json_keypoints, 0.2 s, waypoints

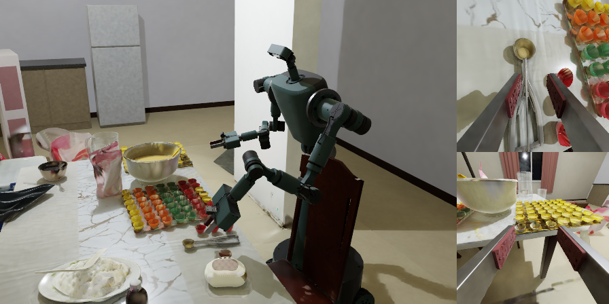R 332 -341 95, 95 -24 -21, -24 -97 1, 48. L 601 436 72, 50 -31 -81, -17 -95 26, 28. Camera 976 1677 827, -32 -88 -34, -94 34 0
{"right": {"points": [218.5, -312.8, 121.0, 340.3, -308.2, 95.0, 324.1, -373.9, 95.5]}, "left": {"points": [540.3, 473.6, 169.2, 596.6, 413.2, 78.8, 604.6, 459.1, 66.0]}}

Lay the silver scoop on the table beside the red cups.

{"right": {"points": [218.4, -312.8, 121.2, 340.2, -308.3, 94.9, 324.1, -373.7, 95.4]}, "left": {"points": [535.1, 474.3, 179.2, 591.3, 413.8, 88.9, 599.3, 459.7, 76.1]}}
